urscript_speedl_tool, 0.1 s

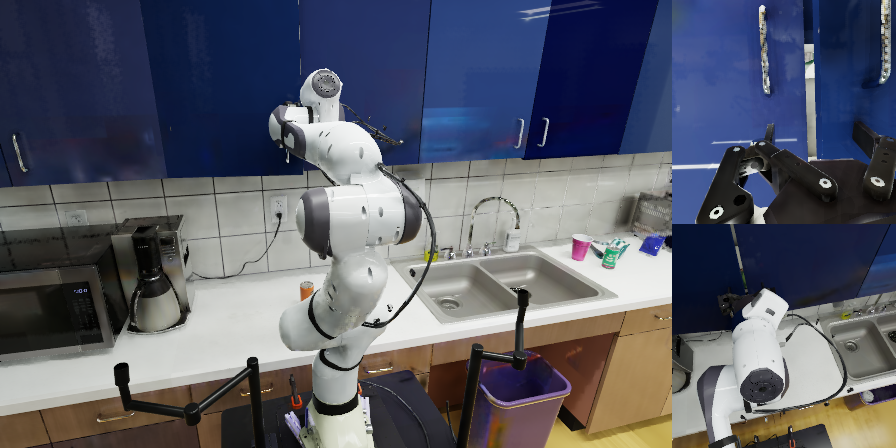R -100 119 1284, -23 27 93, -97 -1 -24, 87. Camera 886, 0 36 93, 100 0 0

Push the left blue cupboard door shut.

speedl(in_tool([-0.013, -0.003, 0.053, 0.00, 0.00, 0.00]), a=5)
rq_move(1)
